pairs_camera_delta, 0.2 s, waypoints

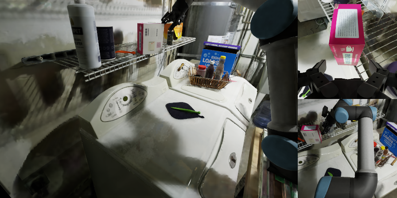R 88 -384 791, -60 80 10, -50 -46 73, 85. Camera 498, 5 -86 -51

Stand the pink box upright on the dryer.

position x=-15 y=+5 z=-8 rotation rx=+0.0 ry=+0.0 rz=+0.0
